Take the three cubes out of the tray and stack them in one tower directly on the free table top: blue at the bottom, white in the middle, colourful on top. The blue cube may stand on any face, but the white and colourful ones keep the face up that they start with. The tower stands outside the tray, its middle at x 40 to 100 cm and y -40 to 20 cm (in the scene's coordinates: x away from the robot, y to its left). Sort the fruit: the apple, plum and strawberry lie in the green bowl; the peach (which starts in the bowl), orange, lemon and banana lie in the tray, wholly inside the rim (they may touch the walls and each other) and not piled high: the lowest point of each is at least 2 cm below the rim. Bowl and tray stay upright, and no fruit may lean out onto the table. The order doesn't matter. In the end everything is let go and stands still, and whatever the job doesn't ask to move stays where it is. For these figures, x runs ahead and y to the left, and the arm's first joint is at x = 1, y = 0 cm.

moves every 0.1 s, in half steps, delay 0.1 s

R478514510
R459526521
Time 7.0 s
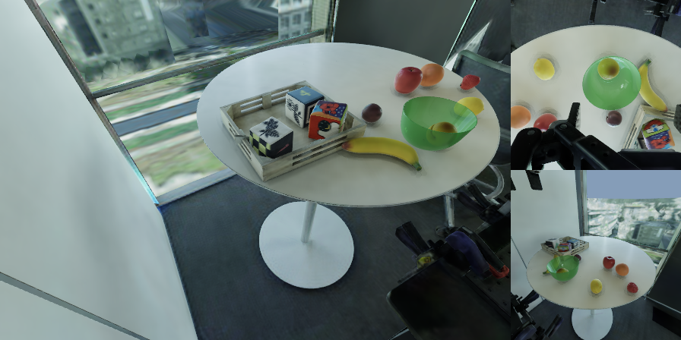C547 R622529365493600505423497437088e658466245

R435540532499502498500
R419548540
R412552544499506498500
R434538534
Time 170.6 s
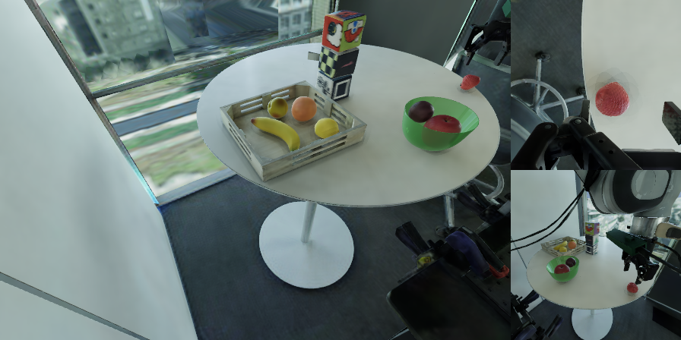C547 R660594435502600499403502524071e637474330

R512510518500506504500
R513510520502506503500
R516510521502508503500
R514510517502506503500
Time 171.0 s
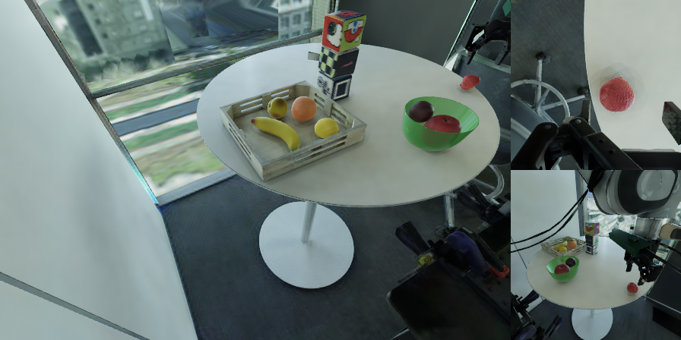C547 R662594436502600499403502525071e637475331

R509508516500506504500
R504508511
R501506511
R500506509
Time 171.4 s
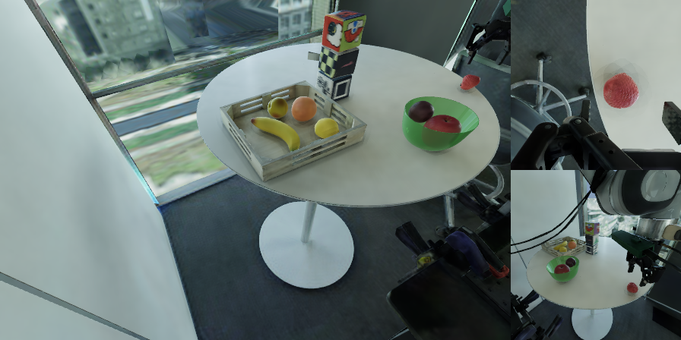C547 R663595437501600499404501527071e638476333

R502508508
R504506507
R503506505
R502502503
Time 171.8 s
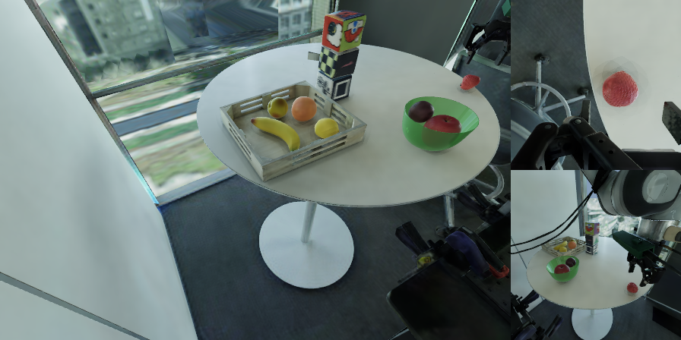C547 R663596438500600499404500529071e638477333

hold
hold
hold
hold
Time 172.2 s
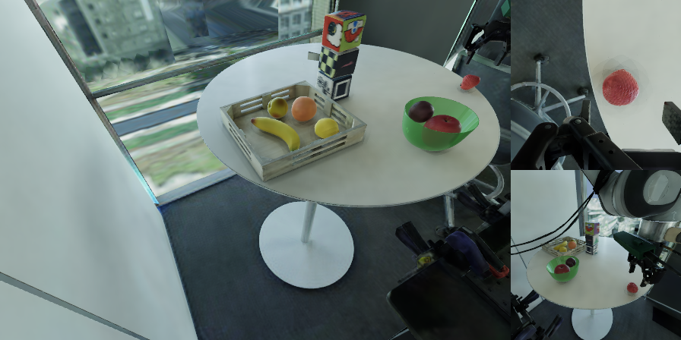C547 R663596439500600499404500529071e638477334

hold
hold
hold
R497520499
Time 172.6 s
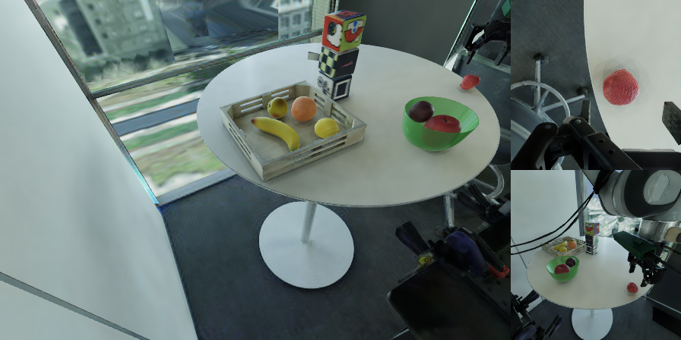C547 R663596439500600499404500528071e638478334

R497540502
R498556501
R497562504
R499556507
R499548510
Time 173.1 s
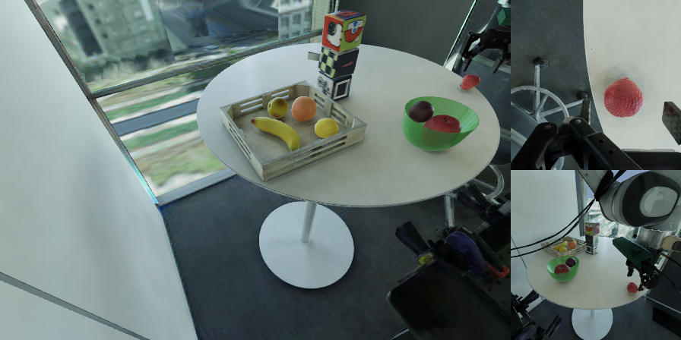C547 R663602437499600497404500528071e638480336

R497538511
R497530511506500499500
R497524511506500499500
R497522511
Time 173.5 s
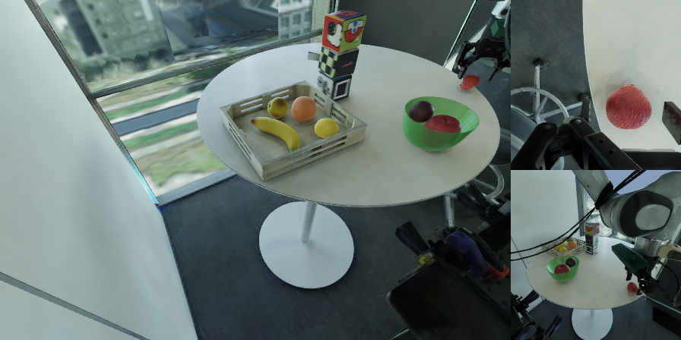C547 R663607437500600497404500528071e637482338

R498522508
R497524506
R497520506
R497516506
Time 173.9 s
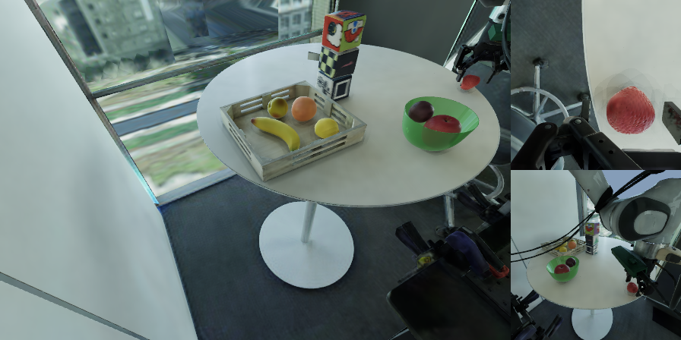C547 R663610438500600497404501528071e637483339

R497510506
R497506506
R497506504
R499504498
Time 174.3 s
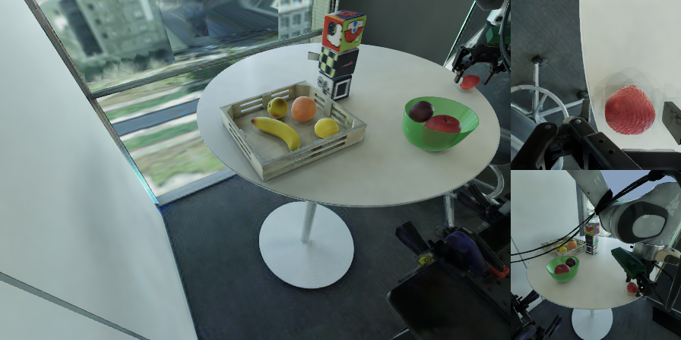C547 R663611439500600499404500528071e637484340

R500502496
hold
hold
R499496498
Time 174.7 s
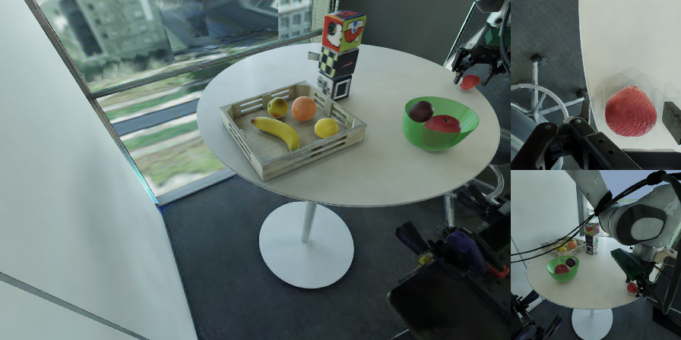C547 R663612439500600500404500528071e638484340

R499496498
R499496498
R499496498
R499496498
R499496498
R499496498
R499496498
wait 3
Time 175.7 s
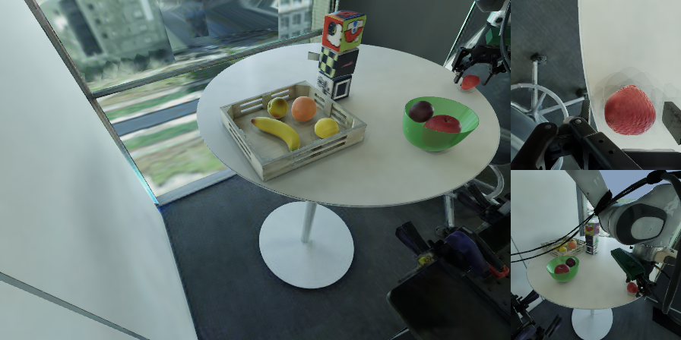C547 R663611439500600500404500528071e638483340

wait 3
R500500500499498498460
R500500500500498500460
R500500500499498498460
R500500500499500498460
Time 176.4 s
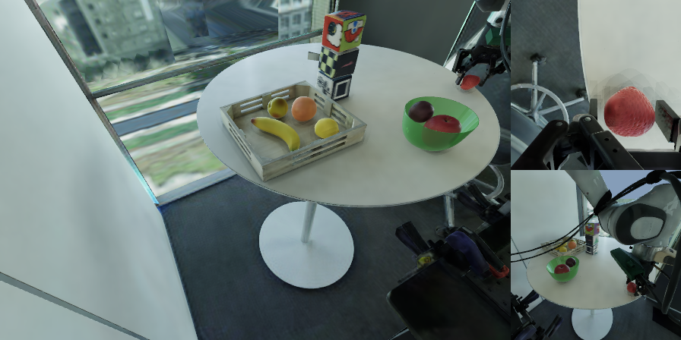C547 R663611438500600500404500528053e638483340

R502500499499500498460
R502502499499500498460
R502502499499500498460
R502502499499500498460
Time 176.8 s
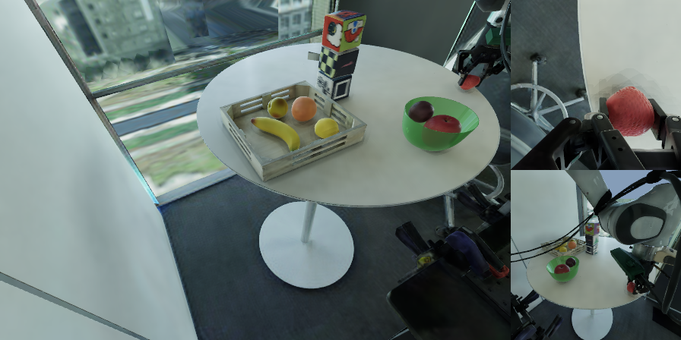C547 R663611439500600500404500528041e638483340

hold
hold
hold
hold
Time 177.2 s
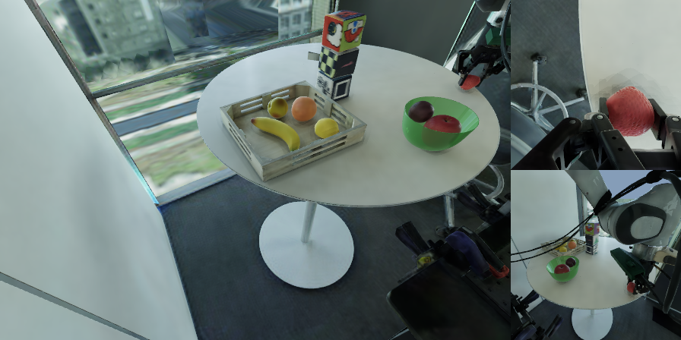C547 R663611438500600500404500527041e637483339

R499474498
R498446497
R475418475500512500490
R451396454500522500490
R434408434499526503490
R424426421499528503490
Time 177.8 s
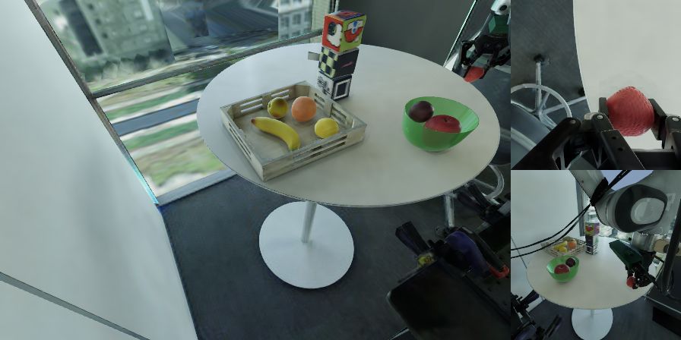C547 R660602437501600500405501532041e636478335

R427448415499528503490
R451468433498520501490
R455476436500520500490
R452476438502522499490
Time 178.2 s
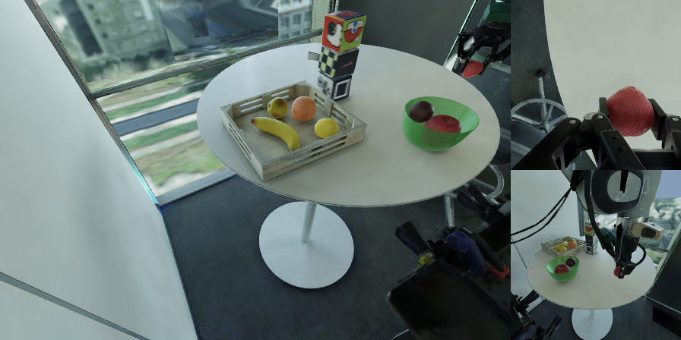C547 R649595427500600499409501542041e633470324

R442476434502524499490
R454478450504518500490
R451474449505520502490
R450474448507522501490
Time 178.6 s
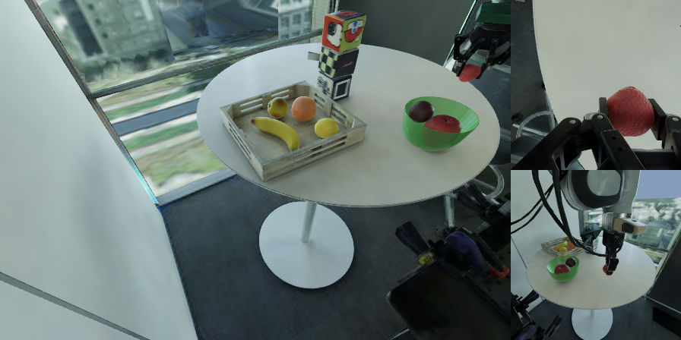C547 R641593418500600497413502550041e633466317

R444472440506524499490
R454476455507520501490
R450474452505520502490
R449474450505522502490
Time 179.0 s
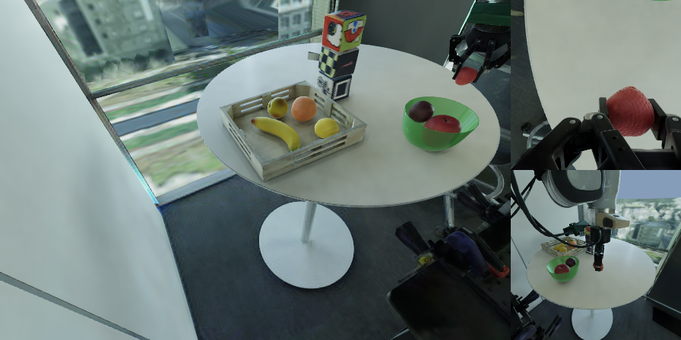C547 R633590410501600497418502558041e633462310

R441472444505524502490
R452476456505518502490
R447474454505520502490
R445472451505522502490
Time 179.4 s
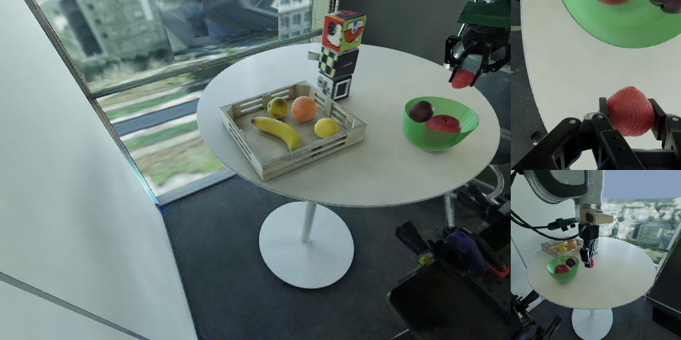C547 R625588402501600497424503565041e634460302

R437472444505524502490
R450476455505518502490
R448474451505520502490
R446472448504522503490
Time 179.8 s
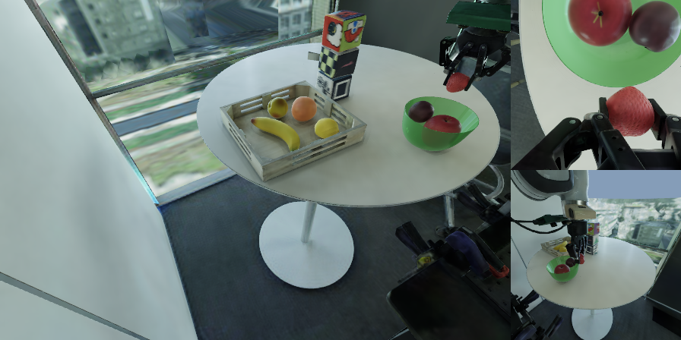C547 R617586395501600498430502572041e636458296

R436470442504524503490
R450474455504518503490
R448476449503520501490
R447480445501522502490
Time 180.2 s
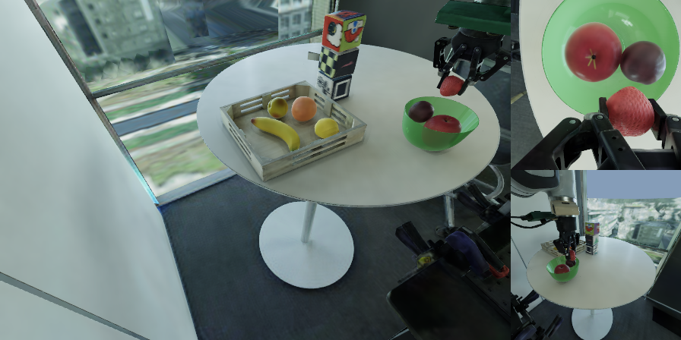C547 R609584387500600499437501578041e638457289

R437482437501526502490
R450484452501520502490
R453504453500518500490
R461520458500518500490
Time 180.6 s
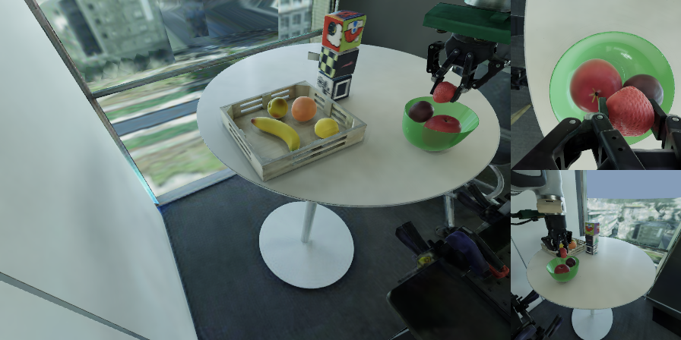C547 R601583379500600500445501583041e639456285

R463528463500516500490
R470536480503512501490
R479538496504508503490
R487538505504506503490
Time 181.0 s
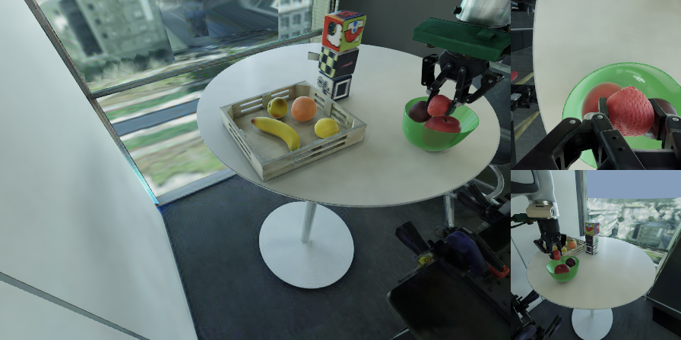C547 R597587373501600498449502586041e638456284

R491536512504506503490
R490532515502506503490
R488522516502506503490
R488518516502504503490
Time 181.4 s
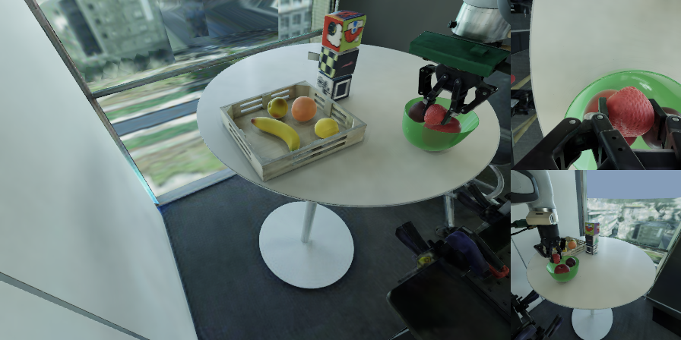C547 R596592372501600499450502586041e637456286

R488518516502504503490
R490520515502504503490
R489522513502506503490
R491520512502506503490
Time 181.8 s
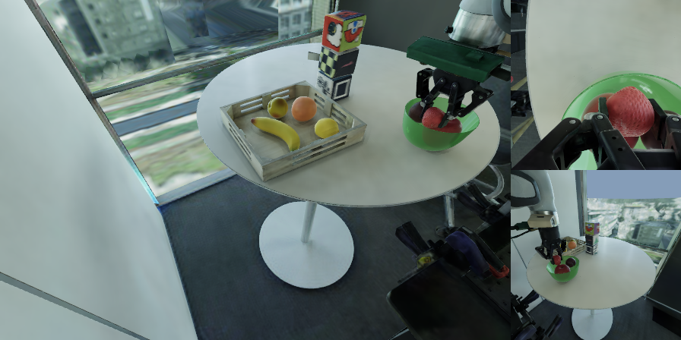C547 R596594372501600499450501586041e635457288

R491516512502506503490
R491512512
R491506512
R489504513
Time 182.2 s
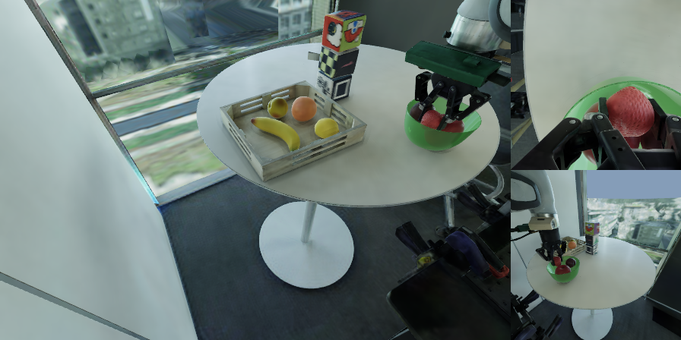C547 R596596372501600499450501587041e635457289

R489504513
R491504512
R493502508
R495500507
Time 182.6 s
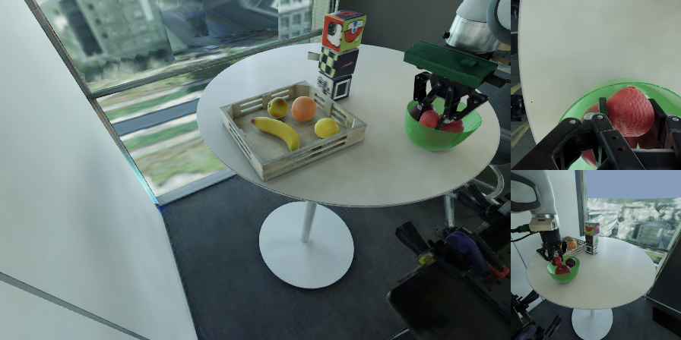C547 R596597373500600500451500587041e634457290

R497498506
R497496506
R497498504
hold
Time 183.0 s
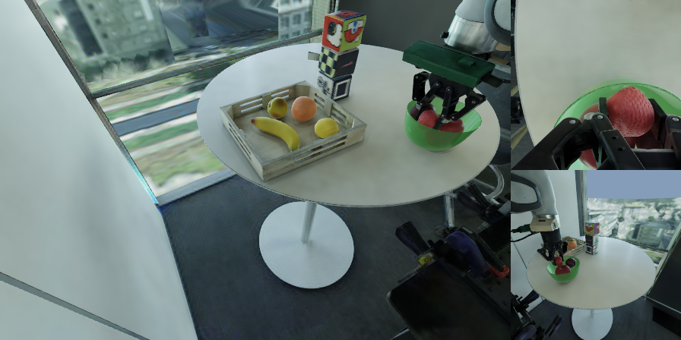C547 R595597374500600500452499588041e634457290

hold
hold
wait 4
R502498499499498498514
R502498499499500498514
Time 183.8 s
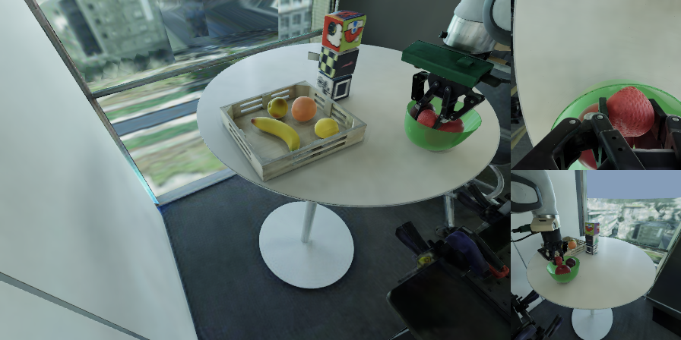C547 R595597374500600500452500588041e634457291

R502498499499500498514
R503498498499500498508
R503500498
hold
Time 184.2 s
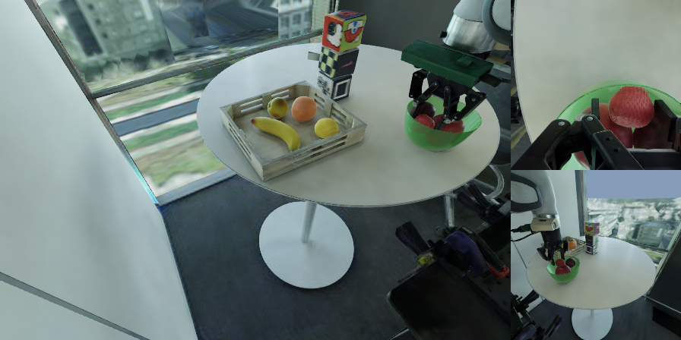C547 R595597374500600500452500588055e634457291

hold
hold
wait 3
R503478501
R503458501
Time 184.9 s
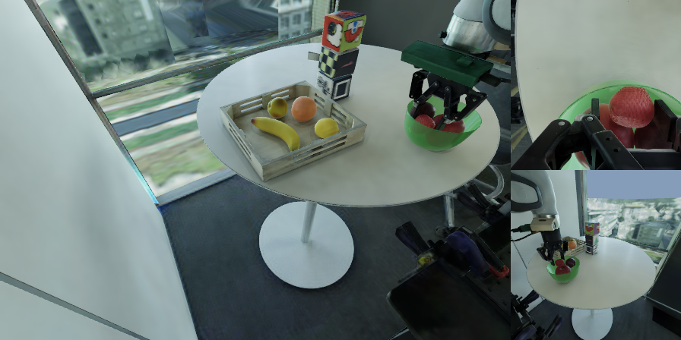C547 R595597374500600500452500588055e634457290

R501424502
R501392502
R502374499
R503368496
